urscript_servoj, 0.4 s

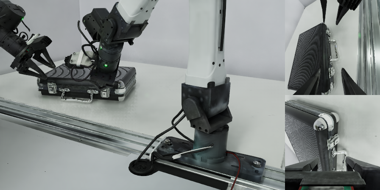R joints 73 94 46 1 18 -49, 168 -27 86, 49 53 -70, -72 -21 -66, 49. L joints -70 53 21 -11 -11 24, 126 151 103, 43 -61 -67, -89 -16 -43, 50. Camera -497 -514 318, 84 44 -32, 47 -88 1
servoj([1.2760, 1.6409, 0.8057, 0.0112, 0.3191, -0.8566]) # right
rq_move(124) # right
servoj([-1.2240, 0.9233, 0.3621, -0.1840, -0.1993, 0.4119]) # left
rq_move(122) # left

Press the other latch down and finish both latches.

servoj([1.2826, 1.6261, 0.8003, -0.0050, 0.3176, -0.8416]) # right
rq_move(122) # right
servoj([-1.2227, 0.9320, 0.3475, -0.2207, -0.1095, 0.4190]) # left
rq_move(121) # left
